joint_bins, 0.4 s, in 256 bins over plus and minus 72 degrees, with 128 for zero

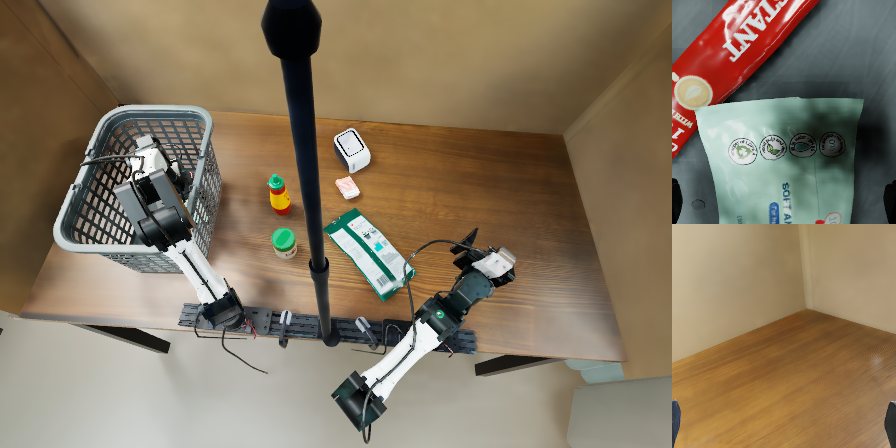R joints -44 2 1 0 -13 11, 201 -395 195, 85 -52 -3, -52 -83 -18, 102. L joints 34 112 81 -52 4 2, 332 458 64, 16 0 -99, 52 -85 8, 92. Camera -194 -28 988, 47 3 -88, 9 -100 2

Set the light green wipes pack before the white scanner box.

128 128 128 128 128 128 255 128 130 128 129 127 128 234
